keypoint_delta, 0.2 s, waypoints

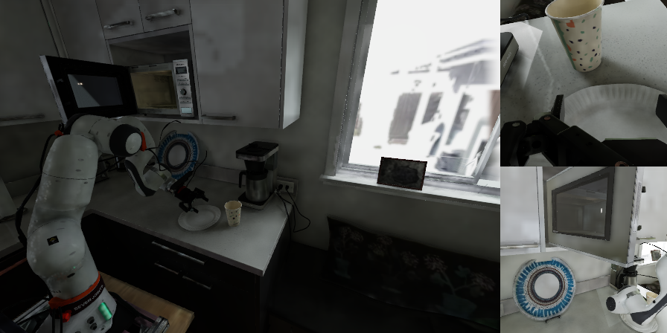R -256 564 878, 85 43 -30, -41 20 -89, 88. Camera 644, -1 36 93, 100 2 0

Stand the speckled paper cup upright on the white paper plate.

R520503510503499498503475484
